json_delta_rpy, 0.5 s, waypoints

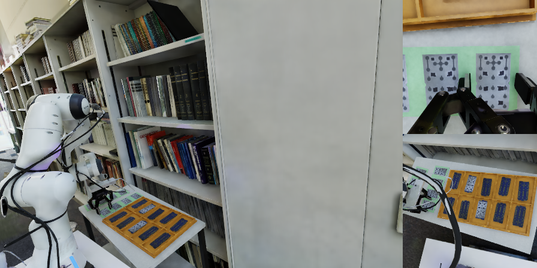R 344 273 -17, -4 -21 -98, -98 21 0, 60. Camera -245 -837 643, 81 53 -25, 52 -84 -12

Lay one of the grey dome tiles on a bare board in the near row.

{"arm": {"position": {"x": 0.3, "y": 0.3, "z": 1.6}, "rotation": {"roll": 0.2, "pitch": 0.2, "yaw": -0.3}, "grip": 0.34}}
